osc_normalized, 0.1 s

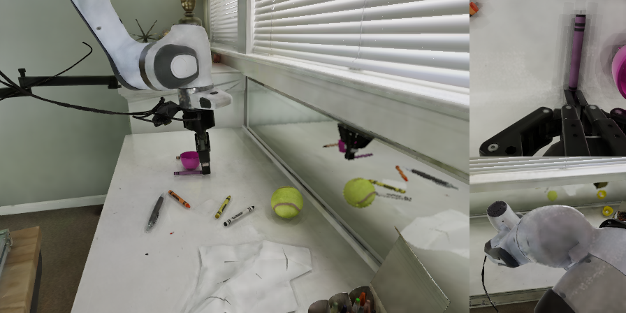R 535 209 18, 8 -3 -100, 32 95 0, 7. Camera 286 -483 344, 40 84 -37, 90 -43 0

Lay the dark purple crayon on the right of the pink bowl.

[0.000, 0.000, 0.000, 0.000, 0.000, 0.000, 1.00]
